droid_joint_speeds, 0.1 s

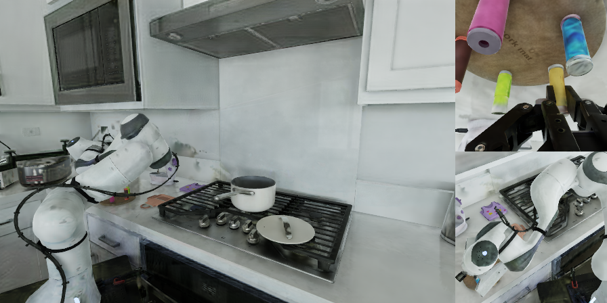R joints -6 58 94 -131 -100 108 92, 573 -199 64, 36 -46 -81, 76 65 -3, 14. Camera -811 -56 465, 82 -54 -17, -55 -84 -1

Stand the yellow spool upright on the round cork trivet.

[0.03, 0.01, -0.08, -0.03, -0.09, 0.03, 0.15, 1.00]
